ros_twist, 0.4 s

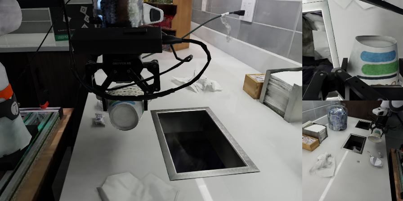R 341 -106 105, 2 -1 -100, -100 9 -2, 82. Camera 357 -534 330, 8 90 -44, 100 -9 0

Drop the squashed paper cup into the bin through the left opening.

twist: {linear: {x: 0.143, y: 0.045, z: -0.003}, angular: {x: 0.00, y: 0.00, z: 0.00}}
gripper: {position: 0.082}
